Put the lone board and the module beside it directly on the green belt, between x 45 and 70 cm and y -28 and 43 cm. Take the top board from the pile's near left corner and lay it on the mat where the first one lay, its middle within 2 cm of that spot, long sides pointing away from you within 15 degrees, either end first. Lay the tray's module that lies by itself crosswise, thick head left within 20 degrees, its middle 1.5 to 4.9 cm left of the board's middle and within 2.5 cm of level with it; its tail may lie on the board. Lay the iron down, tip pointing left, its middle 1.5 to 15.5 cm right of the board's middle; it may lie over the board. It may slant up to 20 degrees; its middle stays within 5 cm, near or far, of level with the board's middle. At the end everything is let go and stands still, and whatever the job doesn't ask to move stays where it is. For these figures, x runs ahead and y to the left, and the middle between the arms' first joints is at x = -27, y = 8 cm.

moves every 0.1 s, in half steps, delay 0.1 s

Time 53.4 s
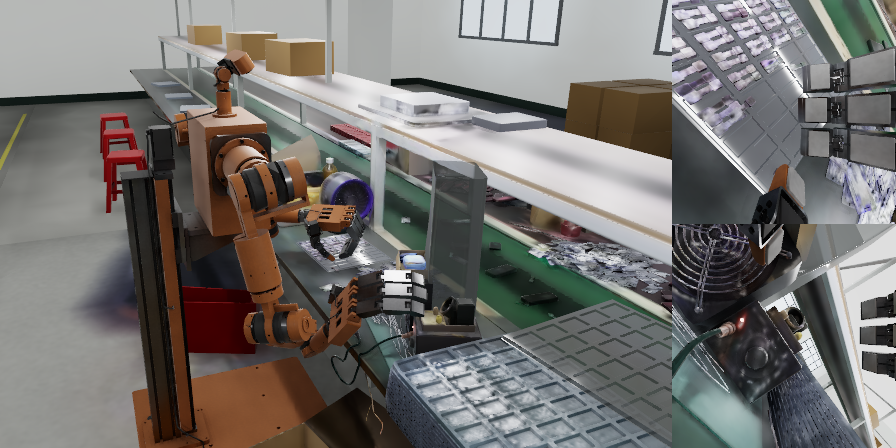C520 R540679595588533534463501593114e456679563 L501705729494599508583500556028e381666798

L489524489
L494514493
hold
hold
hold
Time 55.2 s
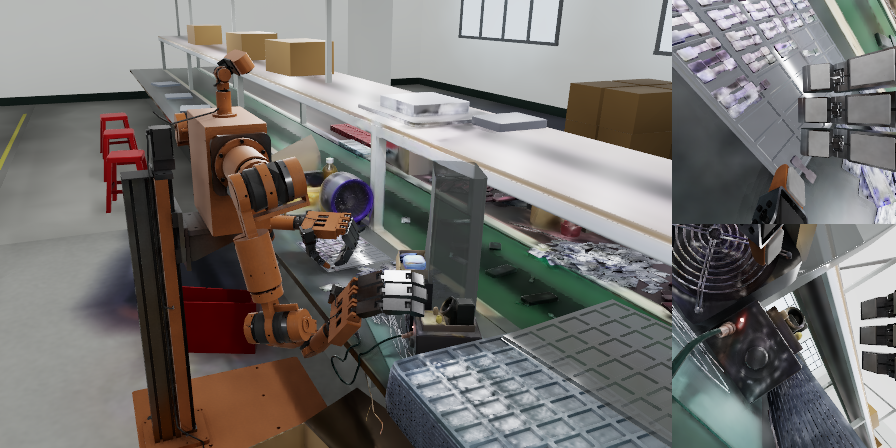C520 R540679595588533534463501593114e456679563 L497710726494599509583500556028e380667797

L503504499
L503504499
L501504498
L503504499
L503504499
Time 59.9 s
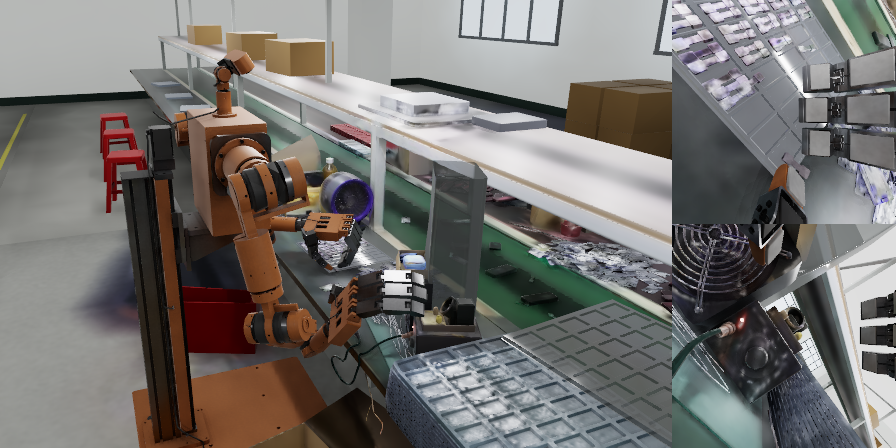C520 R540679595588533534463501593114e456679563 L500710723494599510582499558028e381670792

L510504480498484499500
L505506487498492499500
L502506494
hold
hold
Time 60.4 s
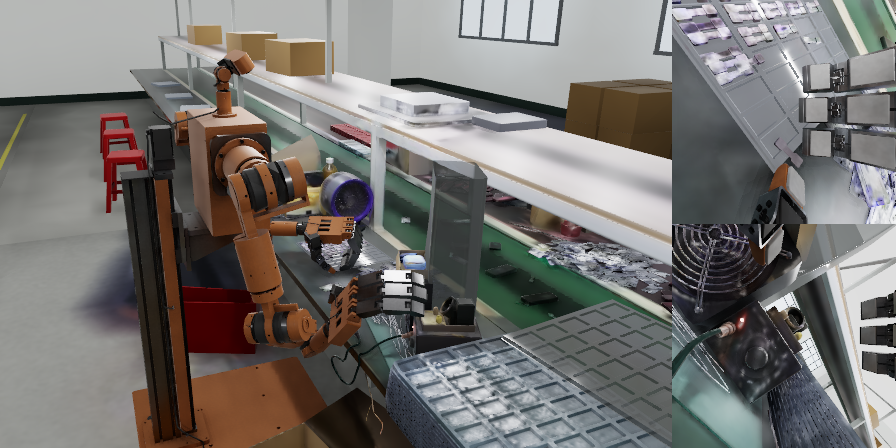C520 R540679595588533534463501593114e456679563 L501711719493599508577500564028e380673782

hold
hold
L501498503
L502496505
L501500503500500500494
L504500501500500500494
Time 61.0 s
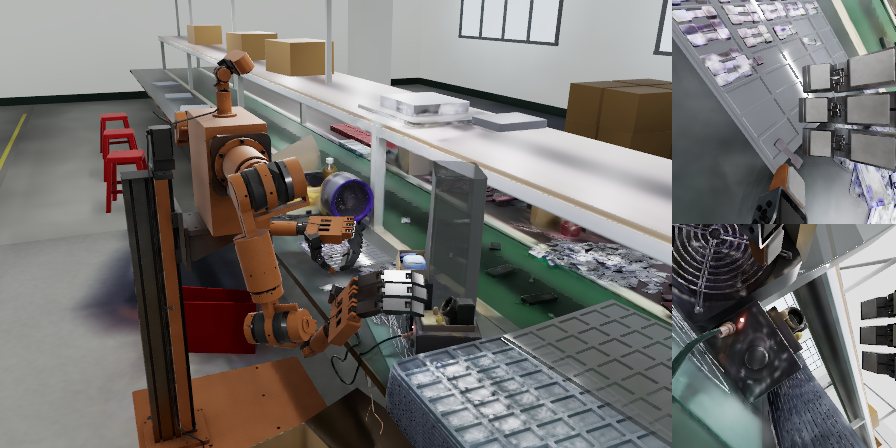C520 R540679595588533534463501593114e456679563 L501711720493599508577500564025e380673782

L502502501497500503500
L502502501496500505500
L502502501496500505492
L500504500495500507492
hold
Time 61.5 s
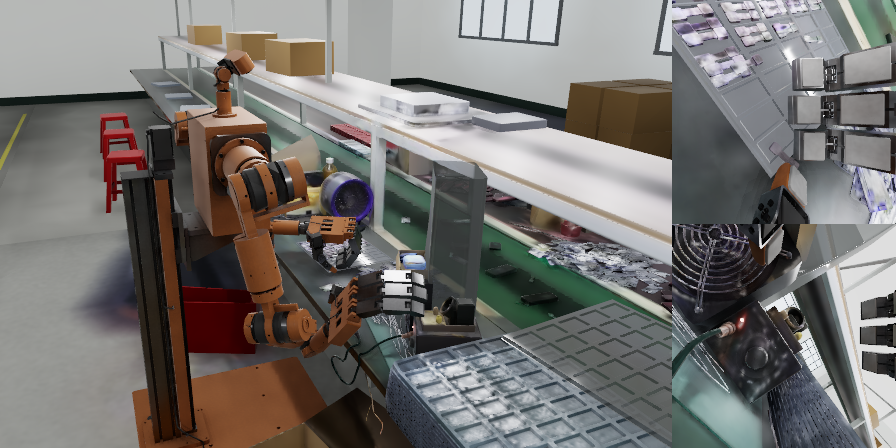C520 R540679595588533534463501593114e456679563 L502712720490599506577504564013e381673782

hold
hold
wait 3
L500498500
L500496500
L500494500
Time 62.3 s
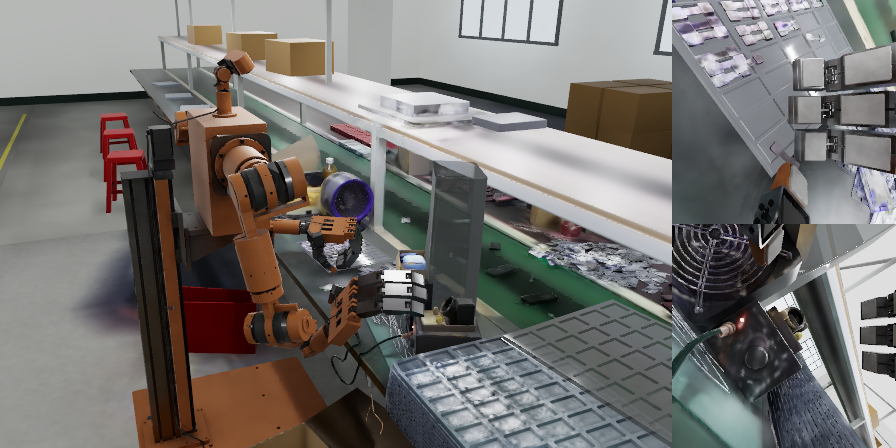C520 R540679595588533534463501593114e456679563 L502712720489599505576506564013e380674781

L500490500
L500490500
L501492498
L501496498
hold
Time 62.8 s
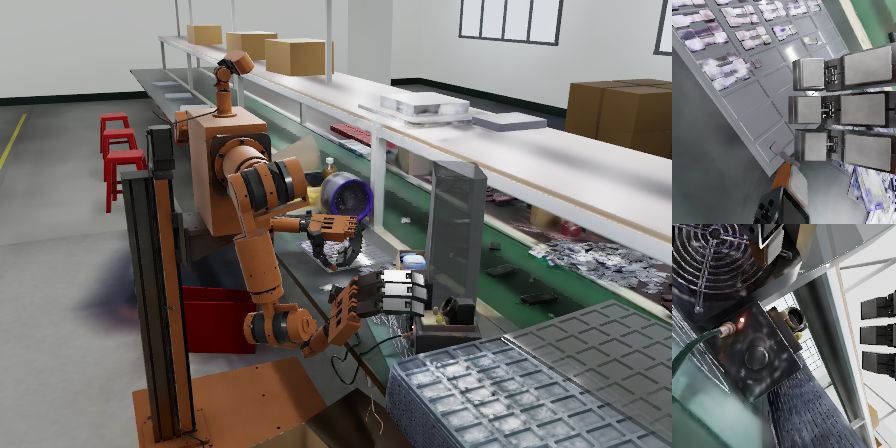C520 R540679595588533534463501593114e456679563 L502710720488599505576506564013e380674781

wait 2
L490498492
L482500486500504500500
L467502474500510500500
L455502462501512498500
L447504455501514498500
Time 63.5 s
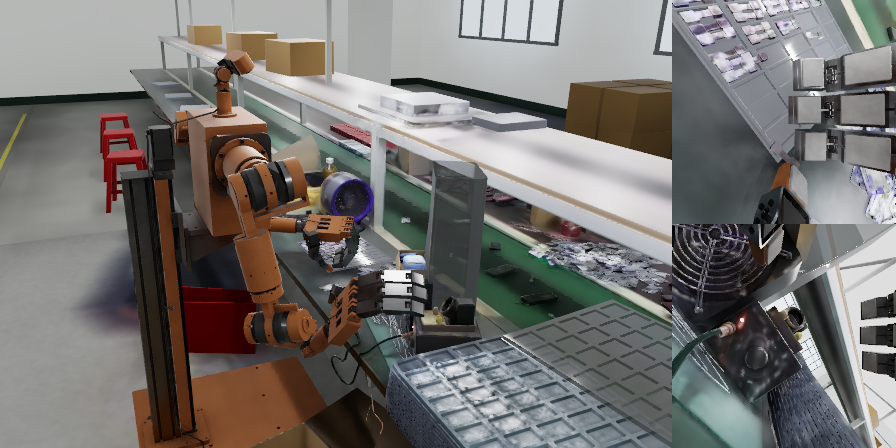C520 R540679595588533534463501593114e456679563 L497710716489599505579506561013e378673782

L443504455500516500500
L441504455500516500500
L443504453500516500500
L454504460502514501500
L461504469502512501500
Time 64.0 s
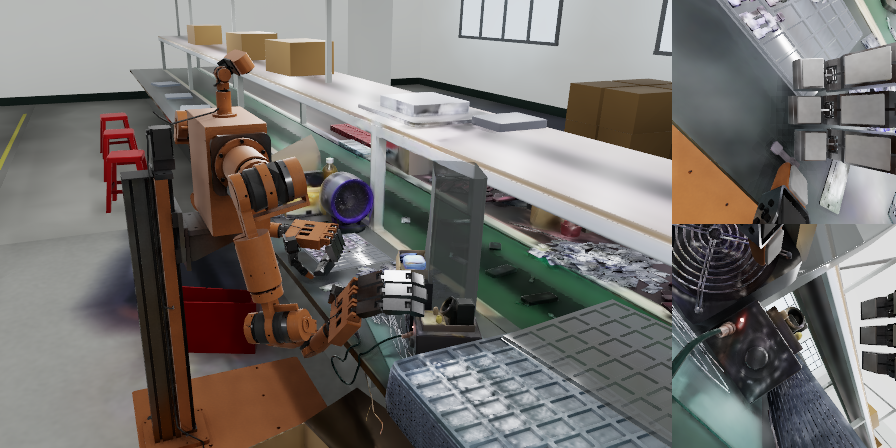C520 R540679595588533534463501593114e456679563 L483711704490599506587506549013e374671786

L472506478500506500500
L482510486
L491506494
L498502499
hold
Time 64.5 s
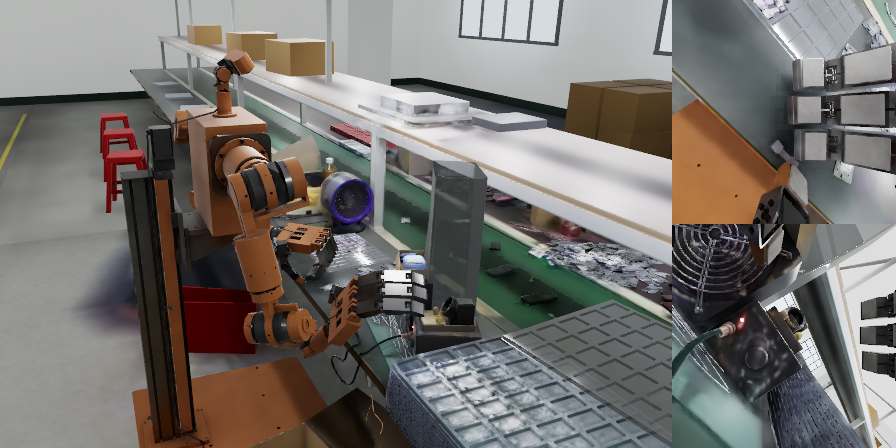C520 R540679595588533534463501593114e456679563 L477713700490599507589506546013e372671786

hold
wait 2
L496502499
L493502497
L493500497
L493500497
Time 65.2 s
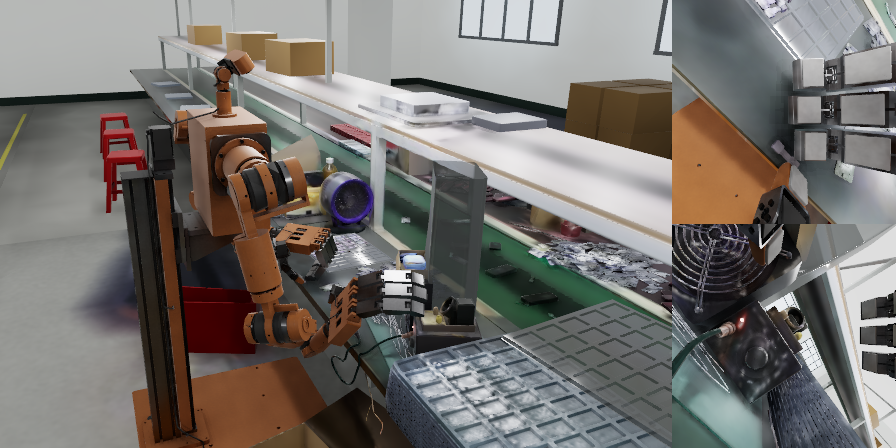C520 R540679595588533534463501593114e456679563 L476713699490599507589505546013e372671786

L496500499500502500509
L500500500500502500509
L500498500500500500508
L500496500500500500508
L500494500
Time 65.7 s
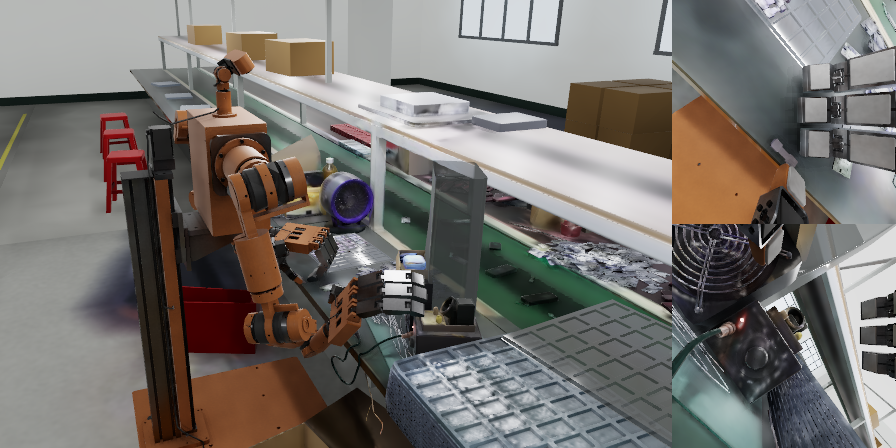C520 R540679595588533534463501593114e456679563 L476712699491599507589505545028e372671787

L500492500
L496490505501496498500
L491490511502492494500
L487494521503492493500
L483498526505492493500
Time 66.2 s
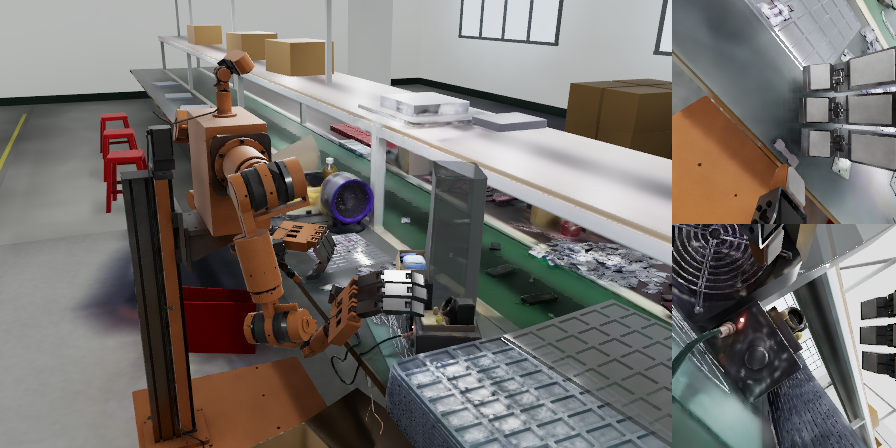C520 R540679595588533534463501593114e456679563 L474710701493599508588503548029e369670786

L487500523503496497500
L490500515
L494500509
hold
hold
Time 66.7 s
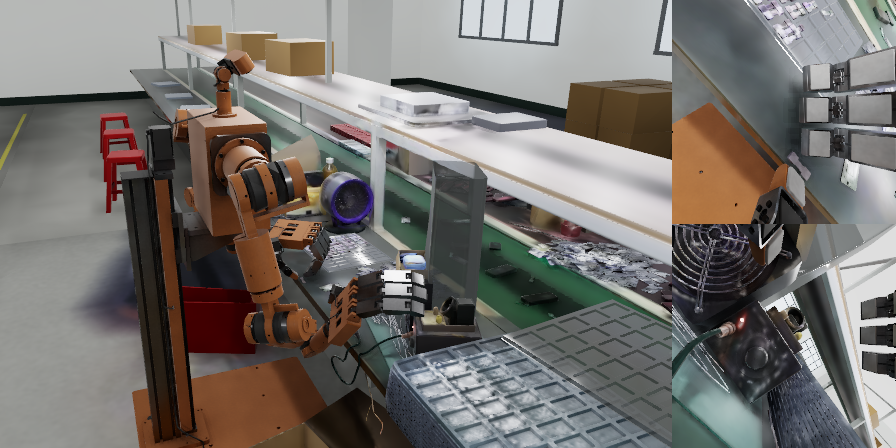C520 R540679595588533534463501593114e456679563 L472710705494599510586500550029e367669789

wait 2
L501504498509490484500
L500508496518482471500
L497506492512490481500
L500506496502498494500
L502508501500500500493
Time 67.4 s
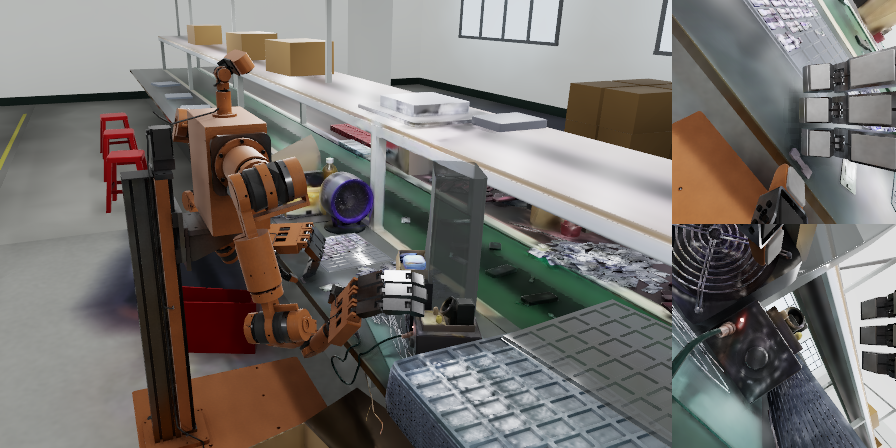C520 R540679595588533534463501593114e456679563 L471711703506598517582485556029e366671783

L499510502500498500493
L500508500
L500506500
L500504500
L500504500
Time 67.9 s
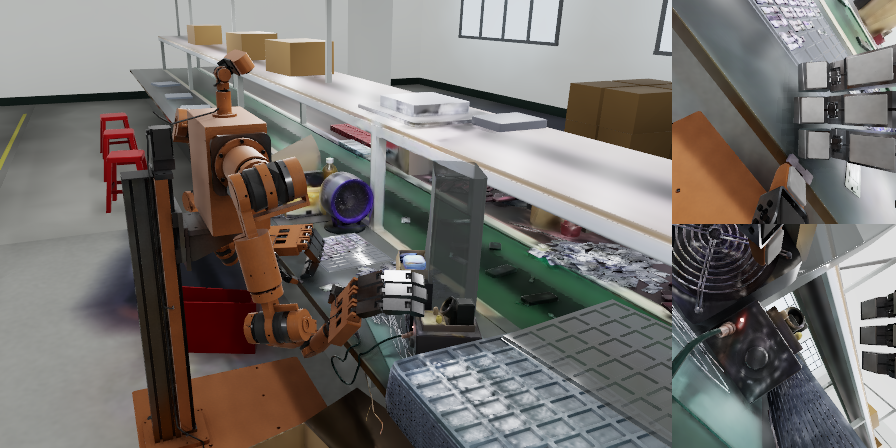C520 R540679595588533534463501593114e456679563 L471713704507598518581484557021e366671783

L500504500500502500493
L500502500500502500493
hold
hold
hold
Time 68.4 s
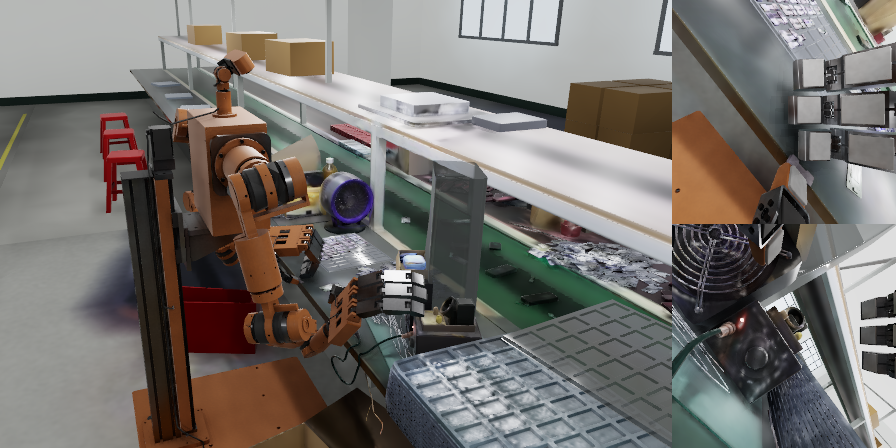C520 R540679595588533534463501593114e456679563 L471714704507598517581484556014e367671783

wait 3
L500498500
L501496498
L500494500
L500490500
L500488500
L498488499
L500492500
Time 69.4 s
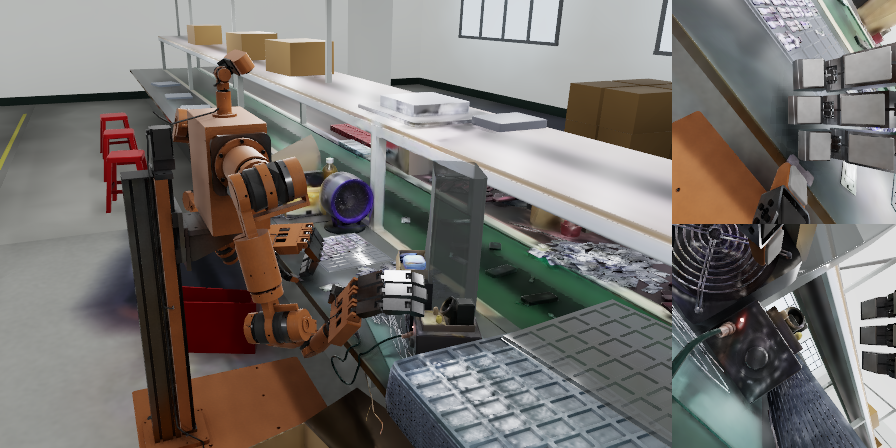C520 R540679595588533534463501593114e456679563 L471712704507598517581484556014e366671783

L500494500
L500496500
hold
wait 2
L508490507
L517480518499498502500
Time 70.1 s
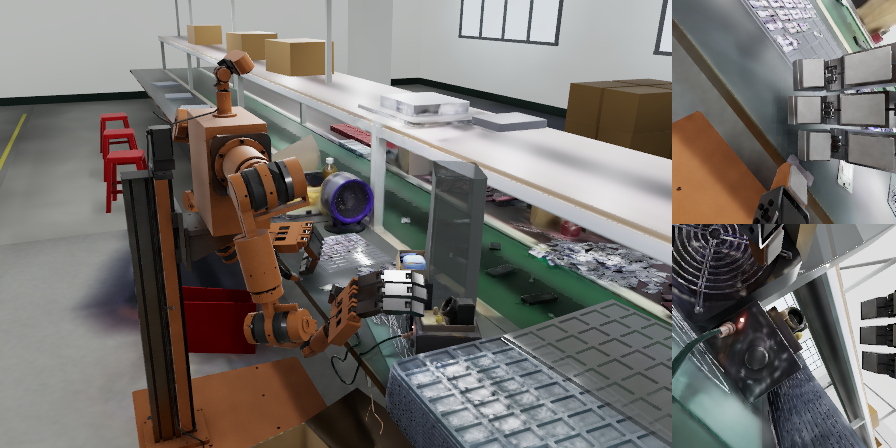C520 R540679595588533534463501593114e456679563 L471710704507598517582485556014e366670784

L540480535497494501500
L561486551493492501500
L574486562493490501500
L579486566493490501500
L583486566493490501500
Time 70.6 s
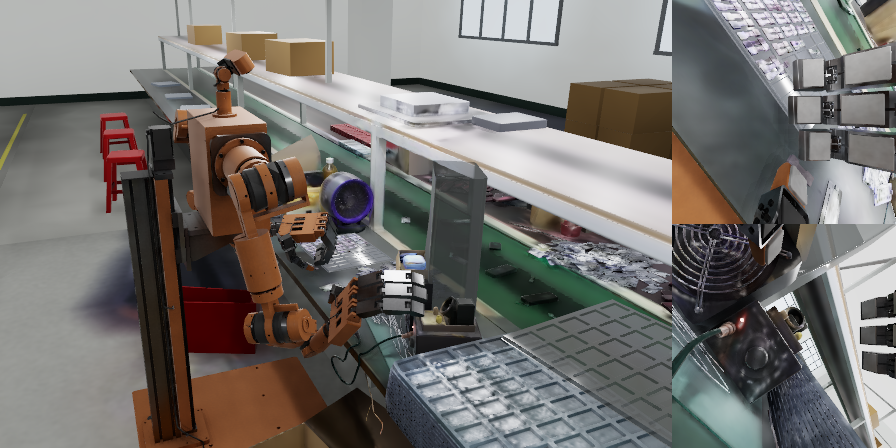C520 R540679595588533534463501593114e456679563 L485706716504599513578488562014e371670787

L583488566493490501500
L584490564493488501500
L585492562495488502500
L587494561495490502500
L588494559495490502500
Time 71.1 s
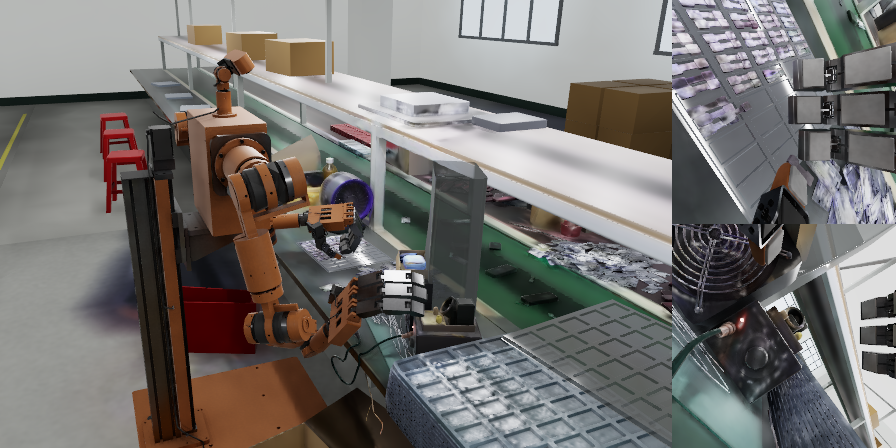C520 R540679595588533534463501593114e456679563 L508704733501600508571494570014e382671788

L589496557495490502500
L590498556495490502500
L592500556496490505500
L592498555494490504500
L592498555495488502500
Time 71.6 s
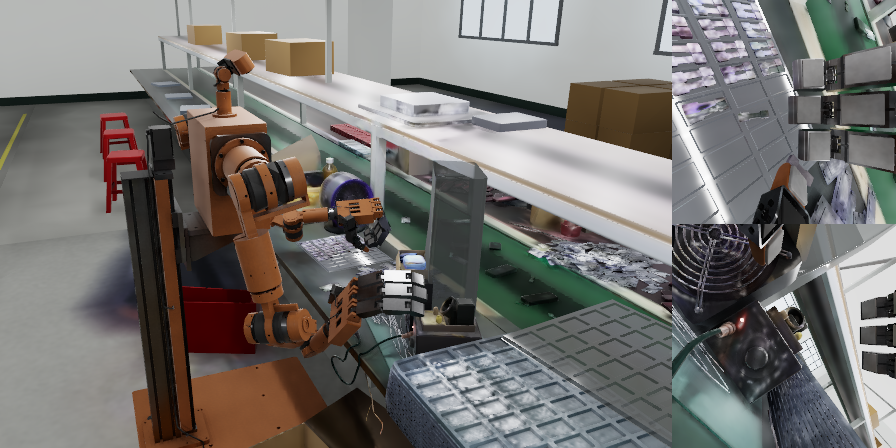C520 R540679595588533534463501593114e456679563 L532704749497600503564499577014e398671786

L590500556497488503500e569490478
L589502557498490506500
L588504559499490508500
L588504559498488510500
L586506560500488511500
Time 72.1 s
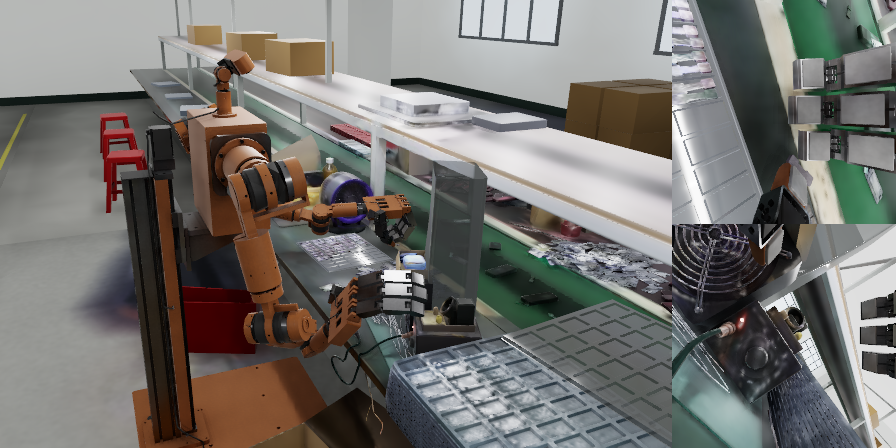C520 R540679595588533534463501593114e456679563 L556706765491600500555505583014e418666782

L578508557502490512500
L572508557505490515500
L552512542503494510500
L535514525500498504500
L524516520
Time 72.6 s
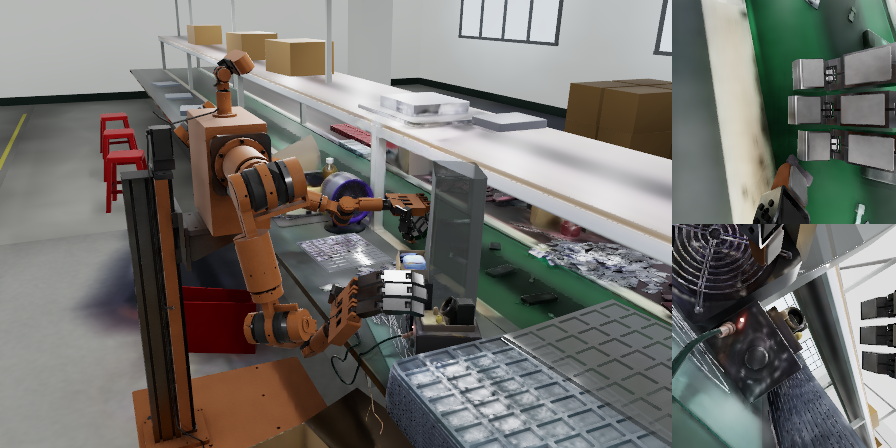C520 R540679595588533534463501593114e456679563 L574709779481598499547510588014e439654778

L518518514
L510514508
L505508504
L502502501
hold
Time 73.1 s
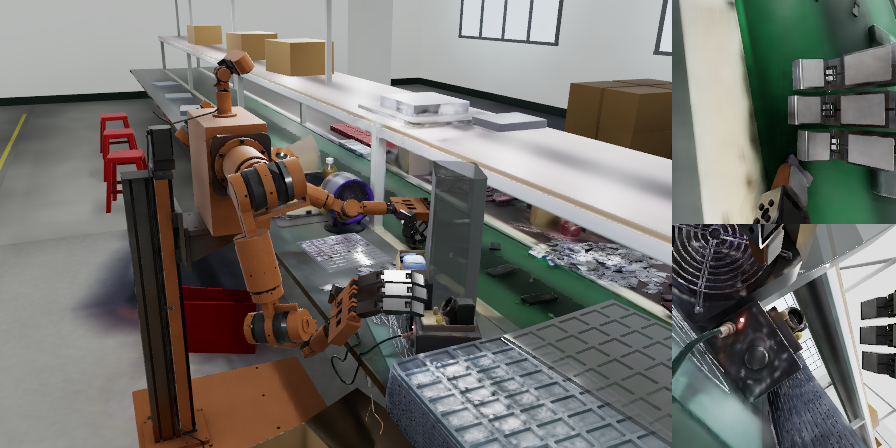C520 R540679595588533534463501593114e456679563 L576714782480598500547510588014e445647779

hold
hold
hold
L501500498500500500515
L500500500500500500515
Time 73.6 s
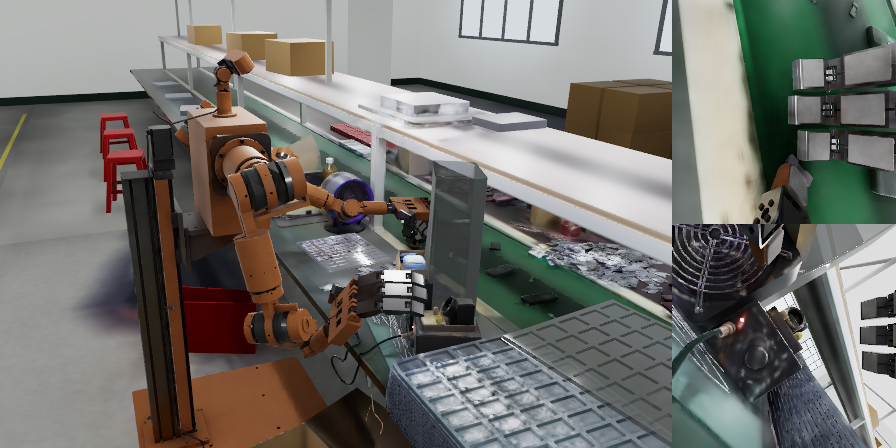C520 R540679595588533534463501593114e456679563 L577713782480598500547509588019e446647779

hold
hold
hold
hold
hold
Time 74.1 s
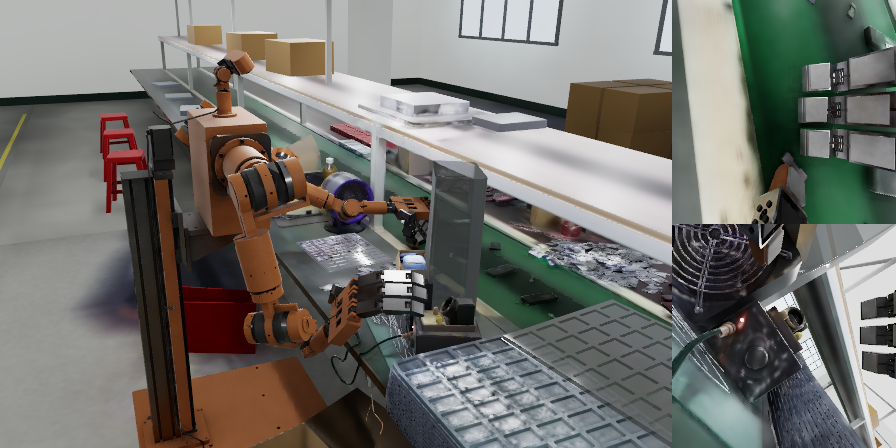C520 R540679595588533534463501593114e456679563 L577713782480598500547509588028e445647779

hold
L500498500
L498488499
L495480496
L492474493
L490468492
L494482493
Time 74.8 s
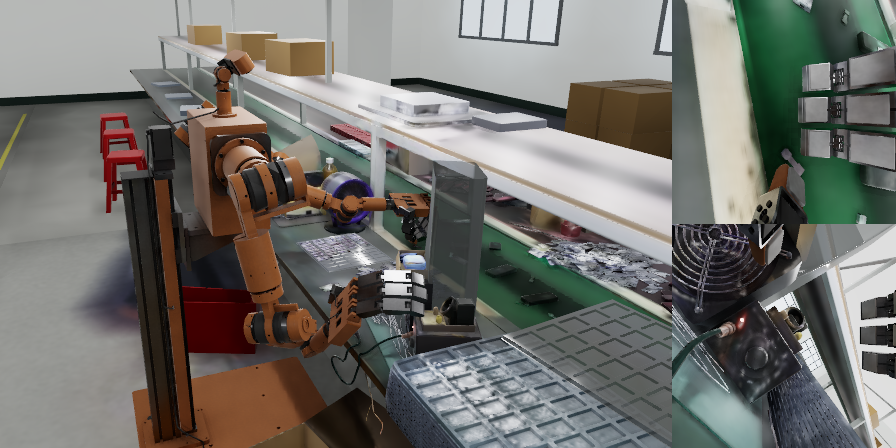C520 R540679595588533534463501593114e456679563 L576708780480598502548508588028e442651779

L497498497
hold
hold
hold
hold
L489496489499502497528
